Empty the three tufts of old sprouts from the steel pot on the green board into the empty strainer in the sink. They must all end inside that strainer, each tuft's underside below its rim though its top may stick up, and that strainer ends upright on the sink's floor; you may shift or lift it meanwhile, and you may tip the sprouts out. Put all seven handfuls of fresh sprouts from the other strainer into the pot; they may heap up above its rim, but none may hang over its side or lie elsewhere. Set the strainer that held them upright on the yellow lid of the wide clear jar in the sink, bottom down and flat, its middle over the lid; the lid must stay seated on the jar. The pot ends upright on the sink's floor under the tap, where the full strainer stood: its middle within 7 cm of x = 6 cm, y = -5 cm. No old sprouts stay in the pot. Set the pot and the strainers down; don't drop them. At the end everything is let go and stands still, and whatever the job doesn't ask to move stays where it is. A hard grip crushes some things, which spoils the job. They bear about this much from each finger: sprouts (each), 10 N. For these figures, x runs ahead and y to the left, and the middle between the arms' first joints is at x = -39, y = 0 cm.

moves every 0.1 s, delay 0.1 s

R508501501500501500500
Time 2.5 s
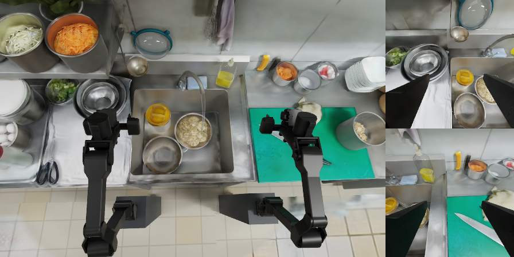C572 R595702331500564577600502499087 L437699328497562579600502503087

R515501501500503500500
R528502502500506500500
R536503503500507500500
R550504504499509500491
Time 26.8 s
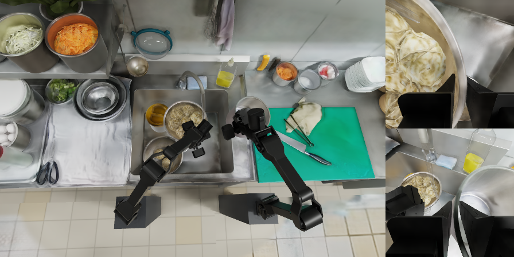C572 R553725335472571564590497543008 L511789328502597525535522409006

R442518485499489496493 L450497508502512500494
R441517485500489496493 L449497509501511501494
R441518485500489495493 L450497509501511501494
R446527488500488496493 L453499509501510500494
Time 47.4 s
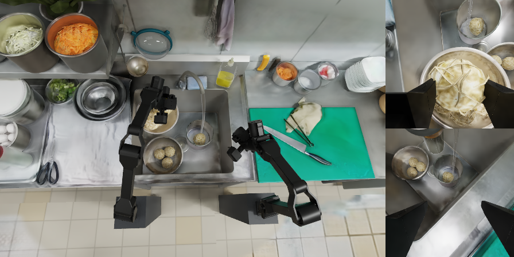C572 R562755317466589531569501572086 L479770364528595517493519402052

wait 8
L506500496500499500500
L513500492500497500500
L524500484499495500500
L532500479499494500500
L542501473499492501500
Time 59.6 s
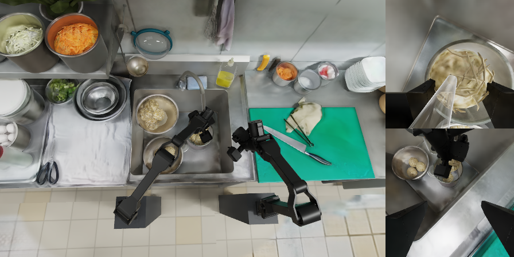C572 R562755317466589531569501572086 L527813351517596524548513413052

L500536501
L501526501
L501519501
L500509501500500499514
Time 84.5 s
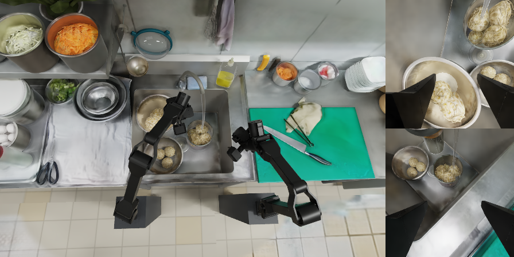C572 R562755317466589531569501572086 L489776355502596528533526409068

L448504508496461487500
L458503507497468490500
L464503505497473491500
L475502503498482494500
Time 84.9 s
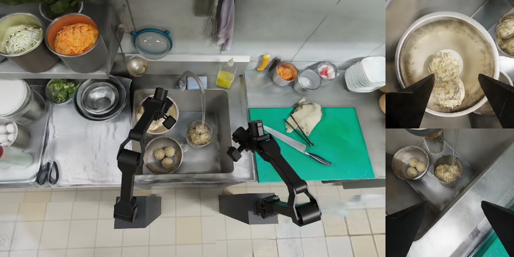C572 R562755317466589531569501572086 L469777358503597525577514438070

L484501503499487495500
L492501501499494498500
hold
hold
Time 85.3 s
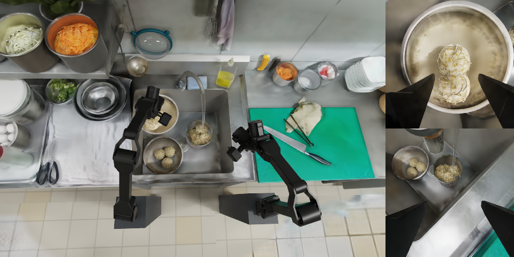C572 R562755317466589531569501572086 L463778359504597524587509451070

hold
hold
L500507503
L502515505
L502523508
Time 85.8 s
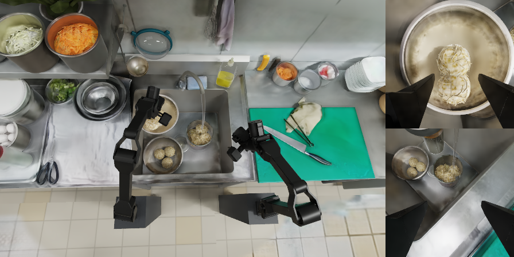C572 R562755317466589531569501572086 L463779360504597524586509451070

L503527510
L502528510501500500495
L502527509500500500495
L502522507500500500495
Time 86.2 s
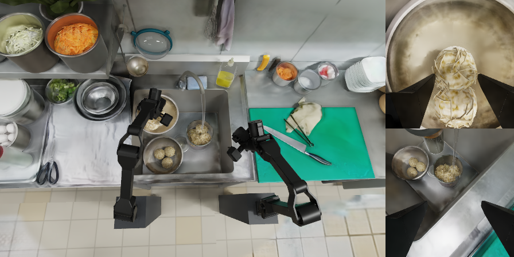C572 R562755317466589531569501572086 L464790363504597524586509450065

L502517506500500500495
L501509503500500500495
L500502501500500500495
L500501500500500500495
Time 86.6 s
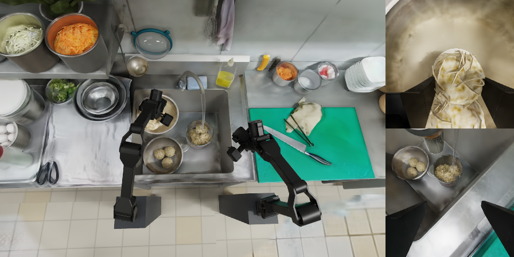C572 R562755317466589531569501572086 L465796365504597524586509451058

L500500500500500500495
L500500500500500500495
L501500500500500500495
L500500500500500500495
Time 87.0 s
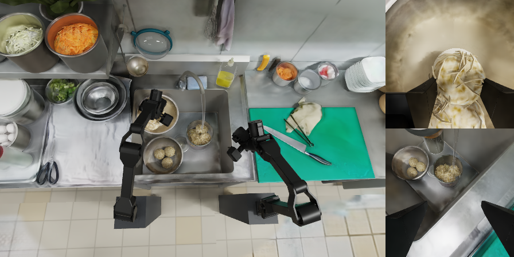C572 R562755317466589531569501572086 L464796365503597524586509451052

L501500500500500500509
L500492499
L499486497
L498472495
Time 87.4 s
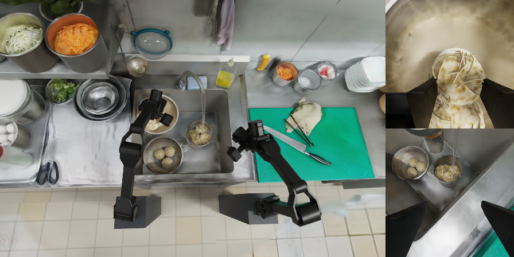C572 R562755317466589531569501572086 L465795364503597524586509451052

L499462495
L499456496
L499453498
L499462498
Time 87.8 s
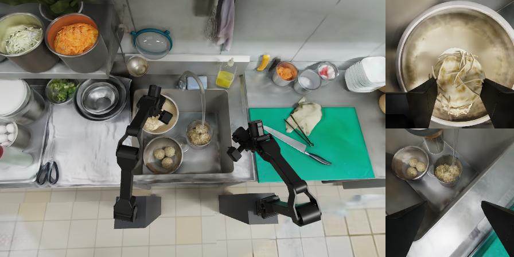C572 R562755317466589531569501572086 L464780363503597524586509451052

L500471499
L500486499
L500495500
hold
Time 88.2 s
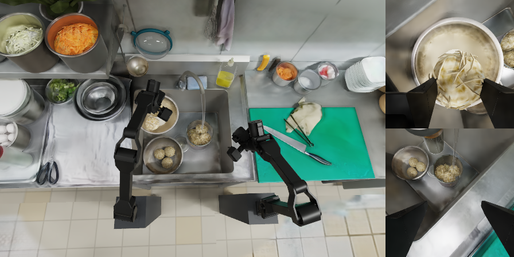C572 R562755317466589531569501572086 L464770363503597524587509451052

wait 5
L507500497
L514499496501501500500
L527499492502501499500
L535499489
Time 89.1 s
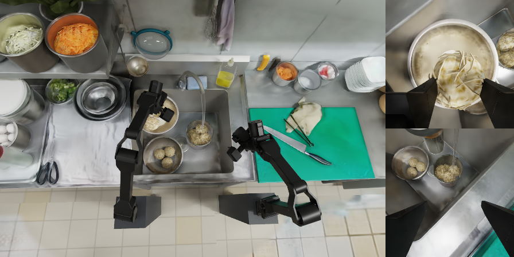C572 R562755317466589531569501572086 L468770361504597525586509450052

L546499486502500500500
L554499483502500500500
L558500482503500500500
L560501482503501499500
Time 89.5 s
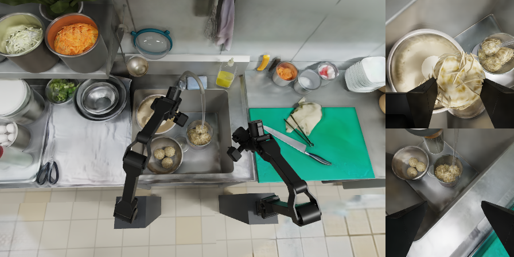C572 R562755317466589531569501572086 L487770356504596527586511450052

L557514486
L555525490502501499500
L546539497
L541546501502500500500
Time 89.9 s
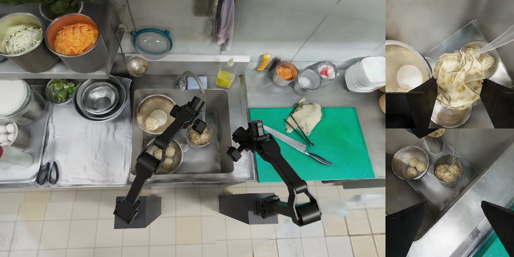C572 R562755317466589531569501572086 L510777350505595531585512449052

L536549503
L534549503502500500500
L525548502
L515548502
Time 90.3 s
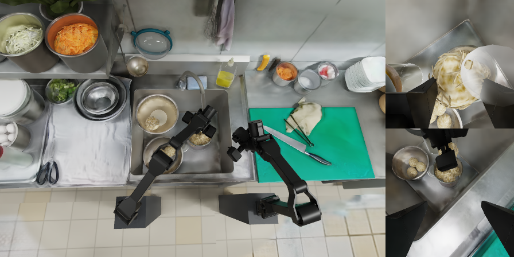C572 R562755317466589531569501572086 L524797351505594533585513449052

L506542503
L502535502
L501525501
L501518501
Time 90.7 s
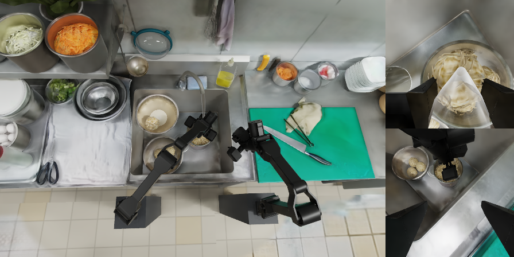C572 R562755317466589531569501572086 L526813351505594533585514449052

L500509500501500500514
L500503500501500500509
hold
hold
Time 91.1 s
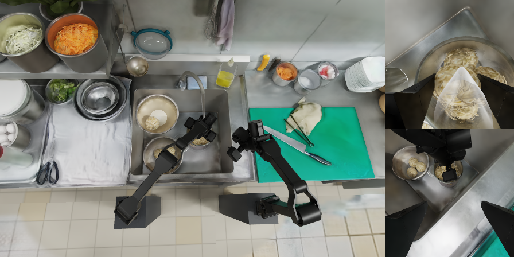C572 R562755317466589531569501572086 L526816351505594534585514449061

hold
hold
hold
hold
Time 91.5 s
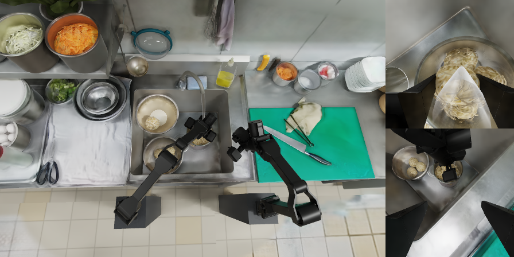C572 R562755317466589531569501572086 L526816351505594534585514449061

L499492501
L500484500
L498471499
L496462498
L484454495499495500500
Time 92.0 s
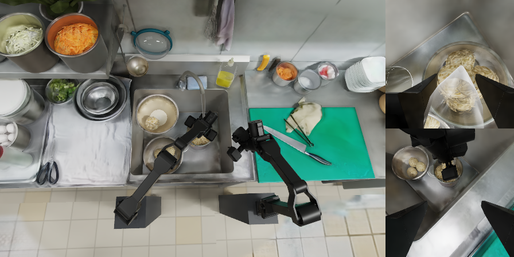C572 R562755317466589531569501572086 L526808351505594534585514449061

L472450492497490501500
L461451490497486502500
L457452489497486502500
L449461491496483502500
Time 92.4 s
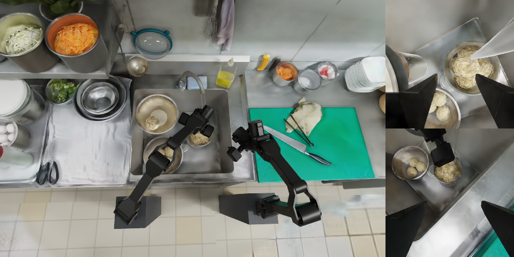C572 R562755317466589531569501572086 L515788348499595532591514461061

L444466494496481502500
L438480499496478502500
L435492502495478502500
L434502504495477502505
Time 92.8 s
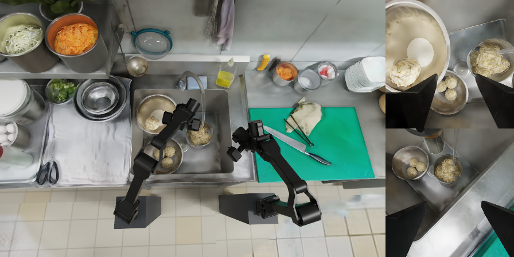C572 R562755317466589531569501572086 L492776347488596525598516486061

L436503505495478503505
L446503505496481502500
L454504504497484502500
L469503502498489501500
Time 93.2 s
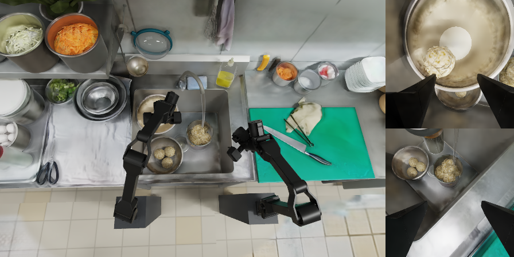C572 R562755317466589531569501572086 L468776349479597515597519514066

L479502502498493501500
L491501501499497500500
L498501500
hold
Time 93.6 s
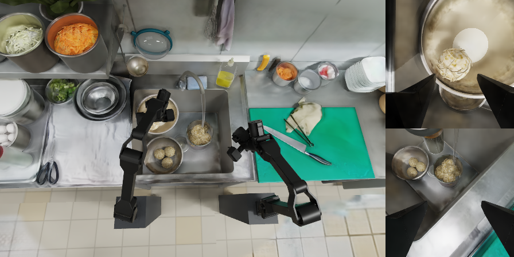C572 R562755317466589531569501572086 L461777350476597511595521522066

hold
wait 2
L497507500
L496515500
L493525501
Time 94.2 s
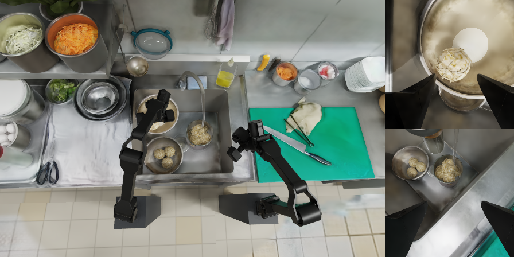C572 R562755317466589531569501572086 L461778349477597511595520522066

L492532502
L493532503
L492530504
L495524503
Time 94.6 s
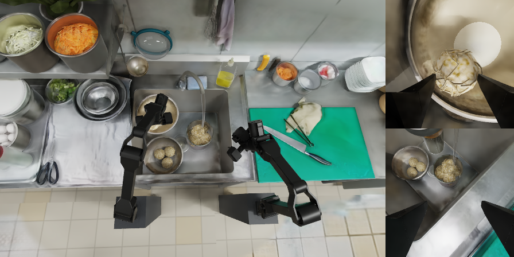C572 R562755317466589531569501572086 L458790350477597511595520522066

L495519502
L498510502500500500495
L499503501500499500495
L500500500500500500495
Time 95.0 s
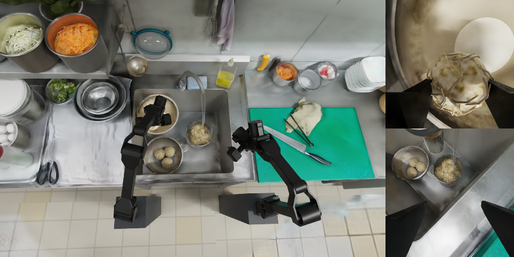C572 R562755317466589531569501572086 L456796351477597511595520522061

L500500500500500500495
L499500500500500500495
L500500501500500500495
L500501499500500500495
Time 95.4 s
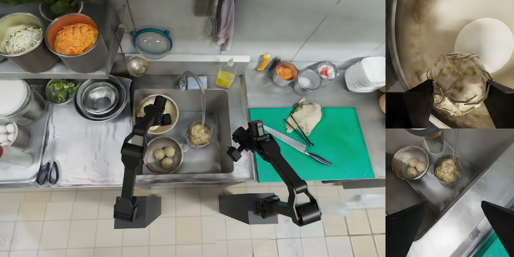C572 R562755317466589531569501572086 L456796351477597511595520523055

L500500500500500500495
L501493499500500500495
L503484500500500500495
L504471499500500500495
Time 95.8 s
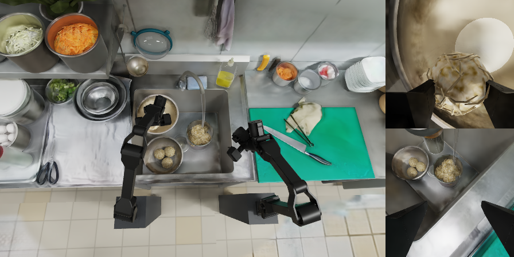C572 R562755317466589531569501572086 L456795351477597510595520523052

L504462499501500500509
L503456500
L503454502
L501462502
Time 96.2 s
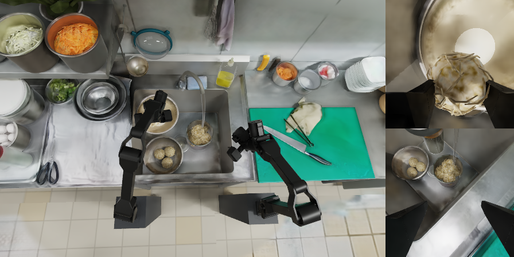C572 R562755317466589531569501572086 L458780351477597511595520522052

L501471501
L500486500
L500495500
hold
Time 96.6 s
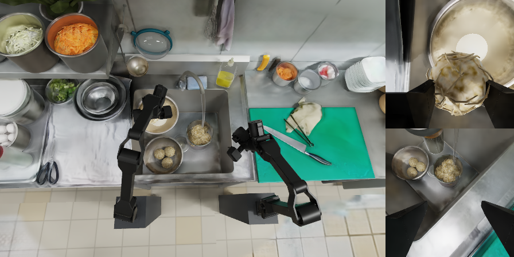C572 R562755317466589531569501572086 L458770351477597511595520522052

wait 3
L507499499500503500500
L516500498500506500500
L529499495502512500500
L538499493502516500500
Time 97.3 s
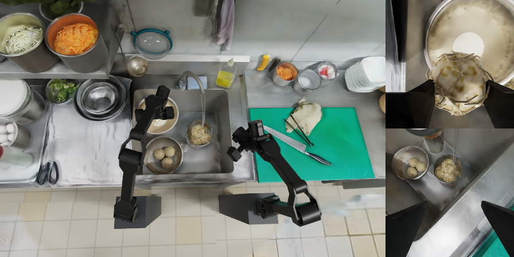C572 R562755317466589531569501572086 L462770351478597513596520517052

L551499491502521500500
L559499490503524500500
L564501489503526500500
L564502488503527500500
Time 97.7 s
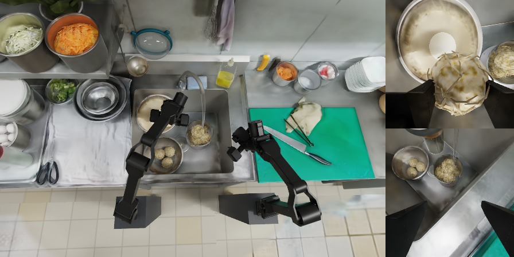C572 R562755317466589531569501572086 L483770347483596522597520489052

L562512489503526500500
L560522490503525499500
L556533491503523500500
L552538492503522500500
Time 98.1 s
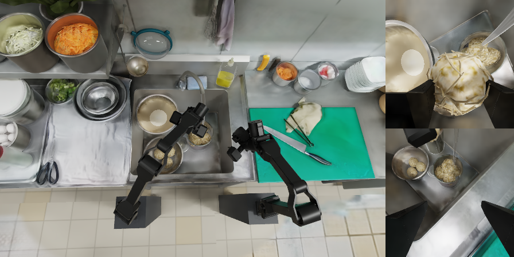C572 R562755317466589531569501572086 L508777343493595530588520456052

L549540492503520500500
L548539492502519500500
L534537495501514500500
L521536497501509500500
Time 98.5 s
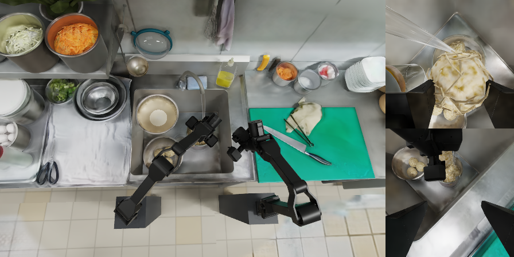C572 R562755317466589531569501572086 L526793340502594533573521435052

L508533500501504499500
L503530500
L501524499
L501519500
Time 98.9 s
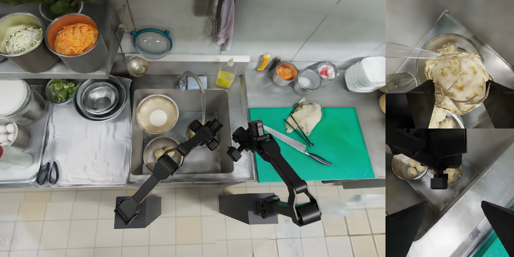C572 R562755317466589531569501572086 L530805340505594534569521431052

L501509500500500500514
L500503499500500501509
hold
hold
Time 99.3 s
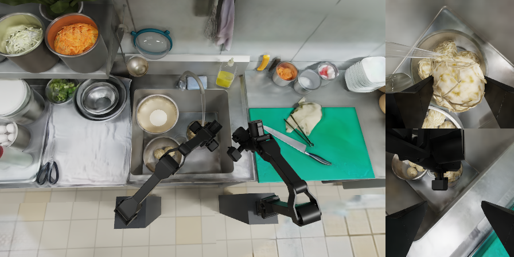C572 R562755317466589531569501572086 L530809339505594534569522431062

hold
hold
hold
hold
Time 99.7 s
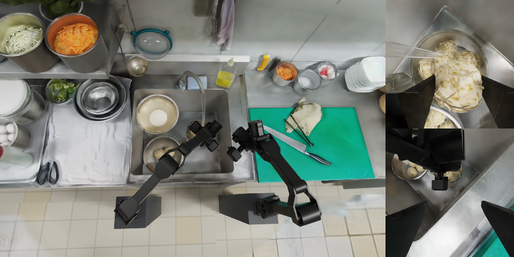C572 R562755317466589531569501572086 L530809339504594534569522431061

hold
hold
hold
hold
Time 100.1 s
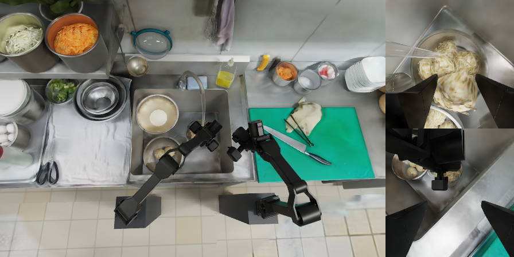C572 R562755317466589531569501572086 L530809339504594534569522431061

L500493501
L500486500
L499472500
L498463499
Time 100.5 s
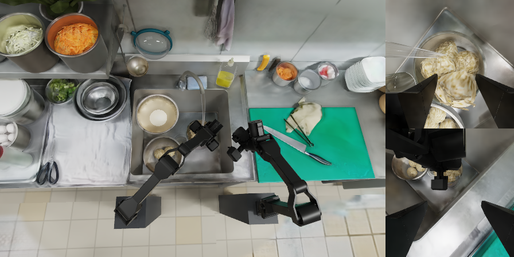C572 R562755317466589531569501572086 L530805339504594534569522431061

L490453497500498498506
L482449495500496497506
L468452493501494495506
L459456491502492494500
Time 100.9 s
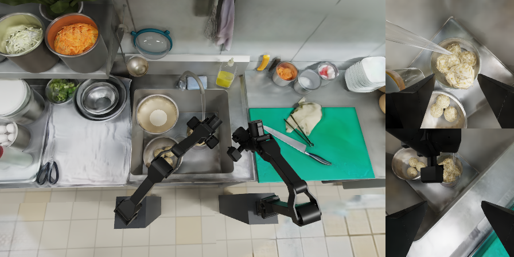C572 R562755317466589531569501572086 L525786338506594535572520434068

L452460489501491494505
L453459490501490493505
L453460490502490493506
L452461489502491493500
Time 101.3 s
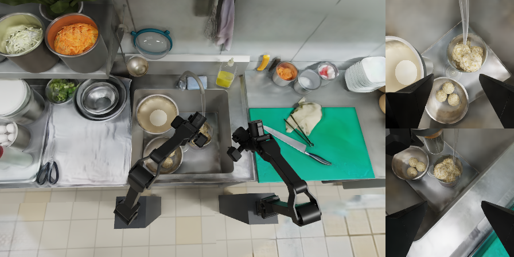C572 R562755317466589531569501572086 L507769335509592538581515444073

L452460489502491493506
L453459490502490493500
L454461489501491494506
L456462489502491494500
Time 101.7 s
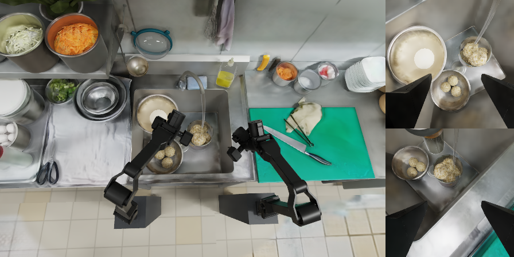C572 R562755317466589531569501572086 L488752331513590542589508456080

L462468491501492494500
L468474493501494495500
L478482495501496497500
L485488496500497498500
